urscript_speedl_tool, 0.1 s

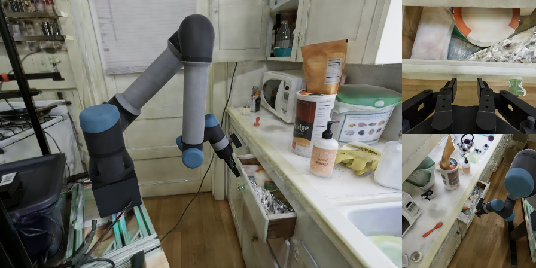R 143 507 785, 45 89 4, 9 0 -100, 32. Camera 384, -1 37 93, 100 4 0

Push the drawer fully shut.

speedl(in_tool([0.063, 0.001, 0.029, 0.00, 0.14, 0.00]), a=5)
rq_move(159)
